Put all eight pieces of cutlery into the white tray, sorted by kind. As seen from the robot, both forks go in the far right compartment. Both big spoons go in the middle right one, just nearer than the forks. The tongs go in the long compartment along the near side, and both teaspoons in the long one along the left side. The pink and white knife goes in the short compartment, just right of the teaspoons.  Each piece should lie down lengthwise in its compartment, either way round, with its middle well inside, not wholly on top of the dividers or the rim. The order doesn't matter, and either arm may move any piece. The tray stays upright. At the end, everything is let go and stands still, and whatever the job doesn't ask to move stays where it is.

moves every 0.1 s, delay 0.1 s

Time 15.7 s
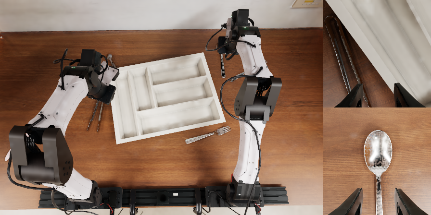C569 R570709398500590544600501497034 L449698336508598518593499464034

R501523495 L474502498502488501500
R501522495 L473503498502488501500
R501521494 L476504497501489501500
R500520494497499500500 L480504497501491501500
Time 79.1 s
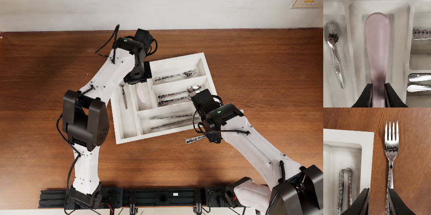C569 R549700306521595522529516405020 L477699353498599511598500520014

R503501497 L503493503503500502490
R502501498 L502493502
L500496502
L500497501
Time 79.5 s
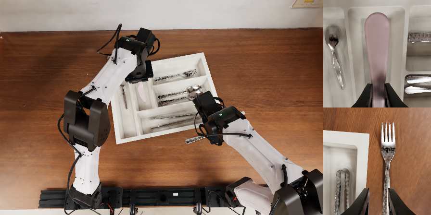C569 R550700305520595523529516406020 L478698354496599514598501520014

L500497500
L500498500
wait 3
R500514499 L502513497500499500490
R499529497 L503527495
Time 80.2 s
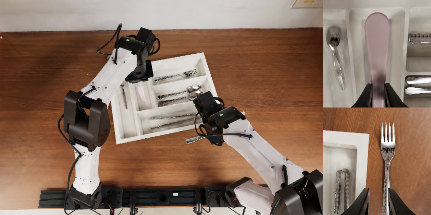C569 R550700305520595523529516406020 L478698354496599514598501520014

R500537492 L503537491498498500490
R501530491496500498500 L502529489
R501527493496501498500 L500526492
R500524497 L500526495
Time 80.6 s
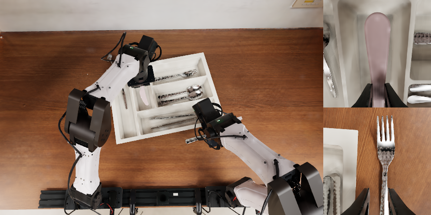C569 R550709305519595525529519406020 L479706353496599515598500522014

R501524496497501498500 L499527494
R501521495497501498500 L499526494
R501518496 L498527493497500501490
R501515496 L498526493497500501490
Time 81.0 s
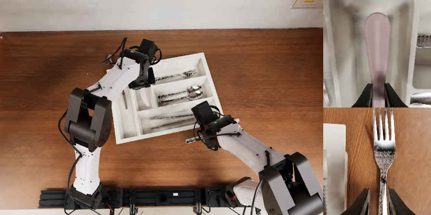C569 R550715305519595525529519406020 L479710354497599517597499522014

R501514495 L498526492496500502490
R501514496 L498525492496500502490
R501514496 L498525493496500502490
R501513496 L498524493496500502490
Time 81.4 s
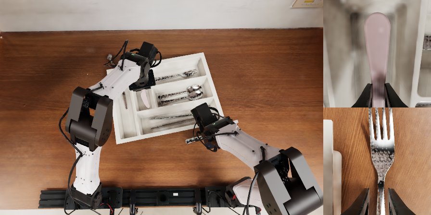C569 R550719305519595525529519406020 L480713353497599517597499522014

R501510496 L498521493496500501490
R501507496 L498518493496500501490
R501505497 L498516493497500501490
R500505497 L498516493497500501490
